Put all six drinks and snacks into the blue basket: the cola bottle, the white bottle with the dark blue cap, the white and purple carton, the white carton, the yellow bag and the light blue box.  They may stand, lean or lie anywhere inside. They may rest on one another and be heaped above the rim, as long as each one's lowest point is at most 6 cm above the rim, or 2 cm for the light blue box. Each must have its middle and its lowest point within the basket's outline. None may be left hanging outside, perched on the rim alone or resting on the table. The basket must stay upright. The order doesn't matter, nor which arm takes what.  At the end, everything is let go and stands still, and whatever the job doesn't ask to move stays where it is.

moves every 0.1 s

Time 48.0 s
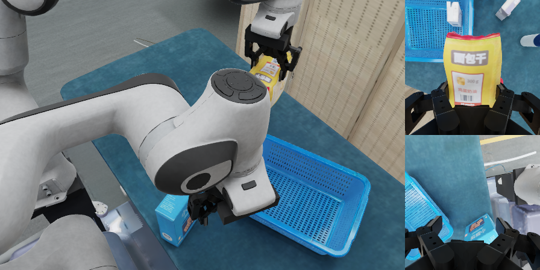C551 R512656323500600500407500464085e408584262 L542651420500600500412500548062e423577407

L517496477
L516497476500501501490
L516497476
L516497477
L516499477500501500490
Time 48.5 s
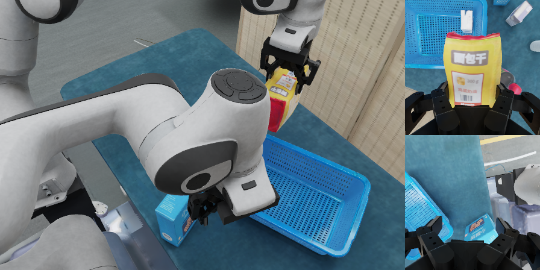C551 R512656323500600500407500464085e408584262 L551651408499600499413500549062e432582407

L514502476
L513507477
L512511479
L512513481501501499490
L512515482
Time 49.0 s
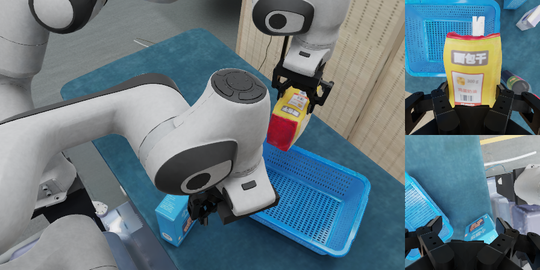C551 R512656323500600500407500464085e408584262 L557657398499600500414500550062e438587405

L510516481
L509516481
L510516482
L510515482
L510516482500501500490
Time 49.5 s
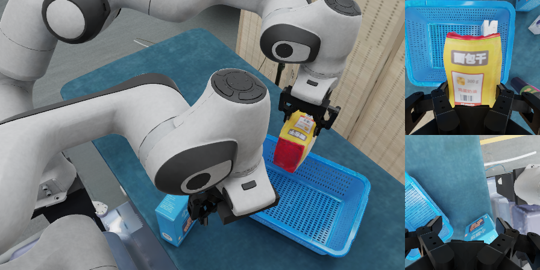C551 R512656323500600500407500464085e408584262 L562668387499600500414500551062e444593403

L510515481
L510515481
L510515481
L509516481
L509516481
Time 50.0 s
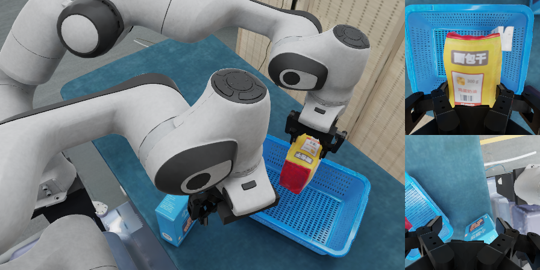C551 R512656323500600500407500464085e408584262 L566678378499600500414499551062e450599400

L509516481
L509515481
L508516483
L507516485
L504510491
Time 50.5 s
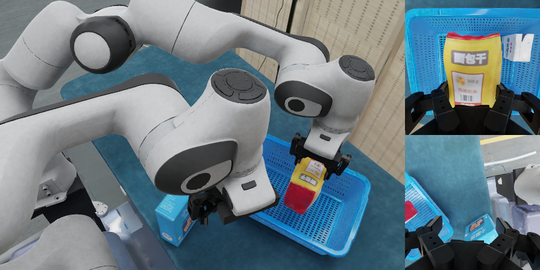C551 R512656323500600500407500464085e408584262 L570688370499600500414499551062e454605397

L503508495
L502507497
L502510496
L501510495
L501503497
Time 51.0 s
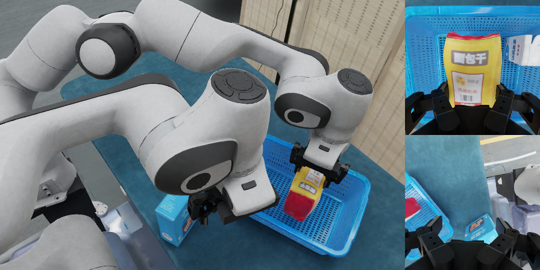C551 R512656323500600500407500464085e408584262 L570694368499600500414499551062e456609396

L501500499
L501502499
L501505498
L500505498
L500503498
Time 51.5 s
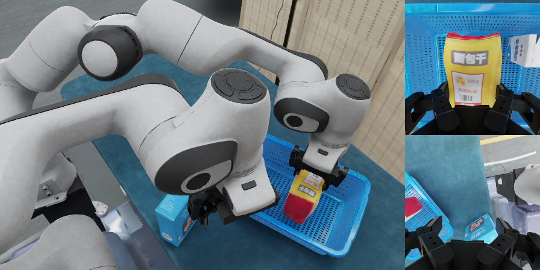C551 R512656323500600500407500464085e408584262 L570698368499600500414499551062e457610396

hold
L501498499
L501497499
L501496499
L501496498
L501496498
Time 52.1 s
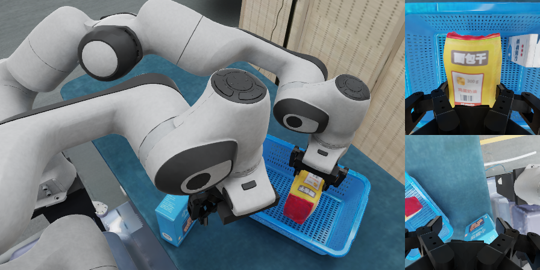C551 R512656323500600500407500464085e408584262 L571698368499600500414500551062e457610396

L500498499
hold
hold
hold
hold
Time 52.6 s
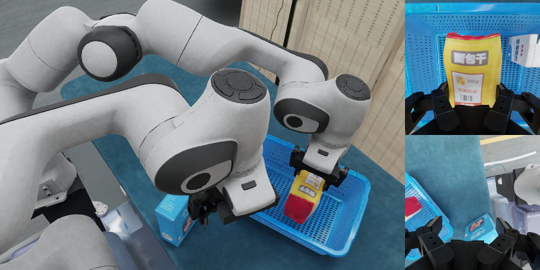C551 R512656323500600500407500464085e408584262 L571697368500600500414500551062e457610396

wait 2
L500508500
L500515500
L501523500
L502525500
L502524499
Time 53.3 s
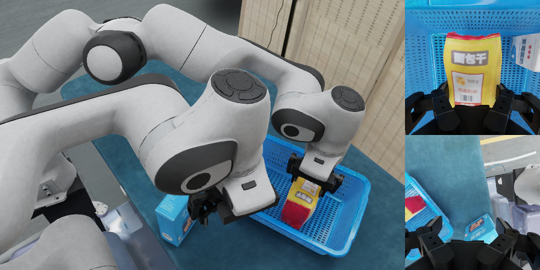C551 R512656323500600500407500464085e408584262 L570706368499600500414499551062e458612396

L502524499
L501521500
L501519501
L501512501
L502509500
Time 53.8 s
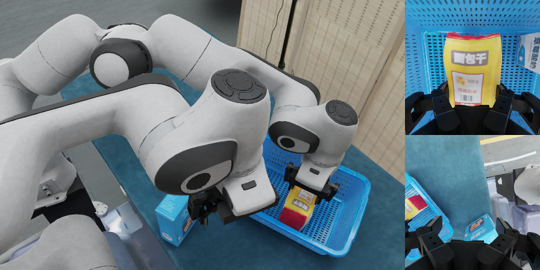C551 R512656323500600500407500464085e408584262 L570715368499600500414499551062e460616396

R497505508 L502505500500500500514
R494509516 L502502500500500500514
R491514523 L501491500500500500514
R491514523 L500480500500500500508
R493512520 L498469502
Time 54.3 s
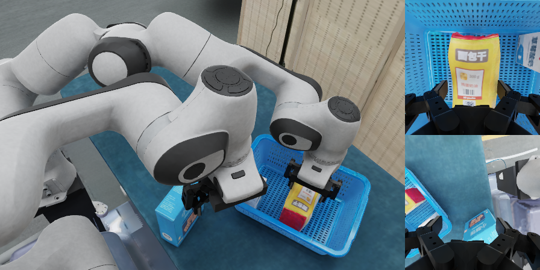C551 R509661332500600500407500463085e411582262 L571710368500600500414500551076e459614396

R494511518 L495466505
R495509515 L494470507
R495509515 L489476514500501500486
R494509515 L485480519500501500486
R494510516 L482481524499501500490
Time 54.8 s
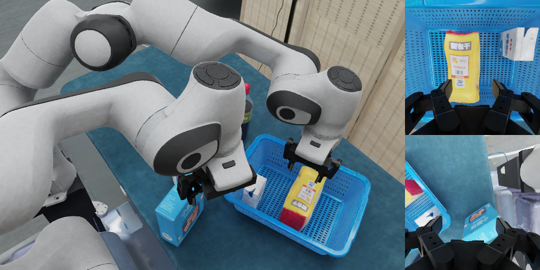C551 R506666339500600500407500463085e415580264 L567695375500600501414499552062e453604399

R497506510 L490489514
R497505510 L489490513
R496506512 L487489515500502500500
R494510517 L482481526
R496507511 L488486518
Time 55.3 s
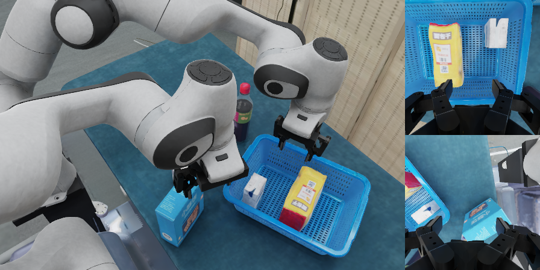C551 R504669345500600500407500463085e418577266 L561687384500600501415500553062e446595403

R497505509 L488491513499502501500
R496505511 L487490514499503501500
R494509517 L483480526
R496507512 L487485519
R497506510 L488491513499502500500
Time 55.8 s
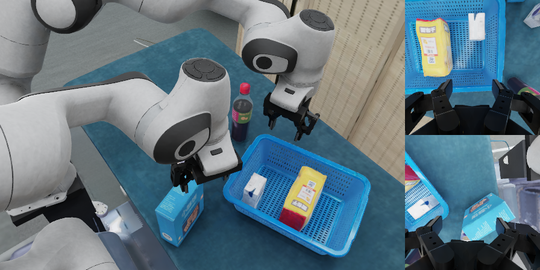C551 R502673351500600500407500463085e421575268 L554678394500600500417499555062e438587406

R496506511 L488491514499503500500
R494509516 L483481526500503500500
R496506511 L487485518
R497505510 L488490511499502500500
R496506512 L488490515499502500500
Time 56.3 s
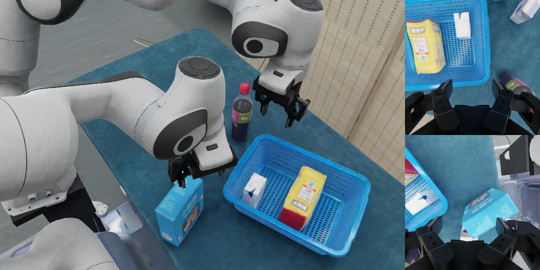C551 R499676356500600500407500464085e425573272 L548672402499600500419499559062e431582407

R494510517 L483481528499502500500
R493512520 L482480526500503500500
R492513522 L485486518
R491514524 L486493518499502500500
R491514524 L485494522
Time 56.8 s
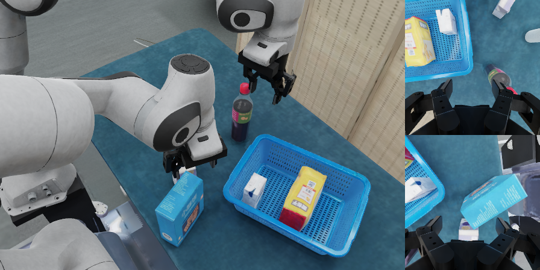C551 R495683367500600500407500463085e432569279 L540663415499600500422499562062e423577406

R492513523 L484498524499502500500
R492513524 L484502521
R492514524 L486506520500502499500
R492514524 L486507522
R493514523 L485507522
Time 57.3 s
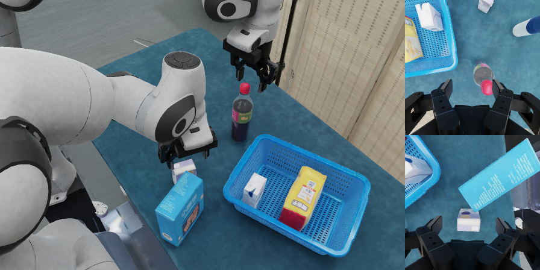C551 R491690379500600500407500463085e441567289 L532664427500600500423500564062e417574406

R493513523 L485506522499501500500
R494514522 L488506517
R494515522 L491505514
R495518519 L496503506
R496520516 L499501502
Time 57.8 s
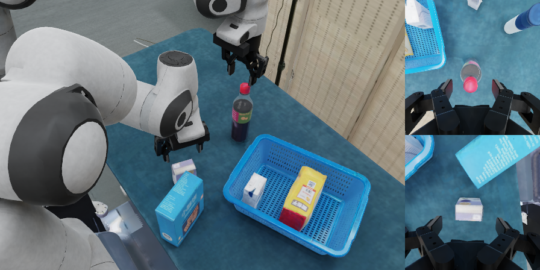C551 R487698389500600500407500464085e451567300 L527666434499600500424500565062e414573407

R498513509
R500512505
R500511502
R500514502
R501512502
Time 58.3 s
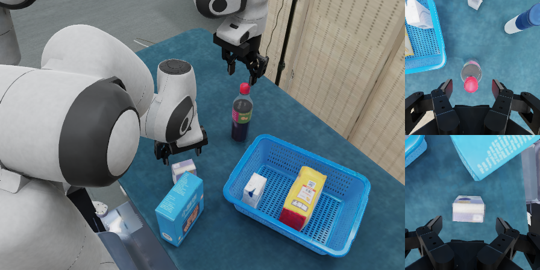C551 R486704391500600500407500464085e457568305 L527666434500600500424500565062e414573407

R502506501
R500505501
R500506501
R500508501
R501508500
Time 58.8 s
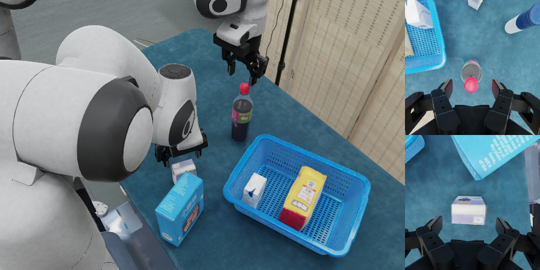C551 R486708391500600500407500464085e461568308 L527666434500600499424500565062e414573407

R501506500
R501503500
hold
hold
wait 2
R502508500 L501500507
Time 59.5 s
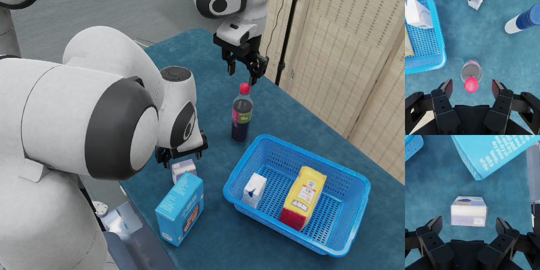C551 R486709391500600500407500464085e462569308 L527666434500600499424500565062e414573407

R502517499 L502500514
R501523500 L504500521
R501522500 L504500522
R501515501500500500460 L503500518
R500510501500500500460 L502499514
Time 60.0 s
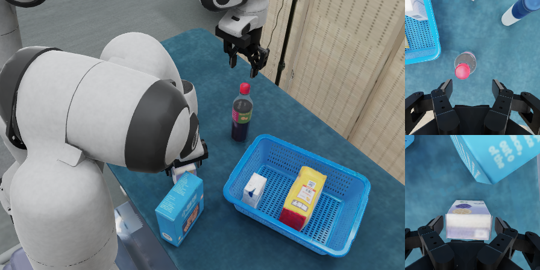C551 R486719391500600500407500464077e470572314 L529666443500600499424501565062e417575411

R500505501500500500460 L501499506
R500501501500500500460 L500499502
R500500501500500500460
R500500501500500500460
R500498500500500500460
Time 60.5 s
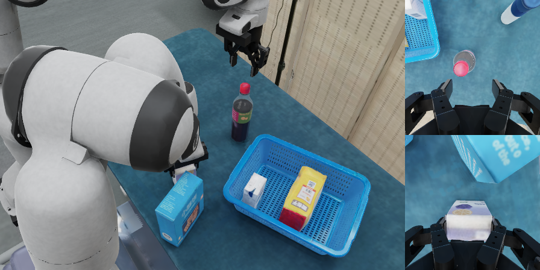C551 R487720391500600500407500464059e471572315 L529666444500600499424501565062e417575411

R500496500500500500460
R502484501
R504474501
R512467502500499500490
R517468503500497500490
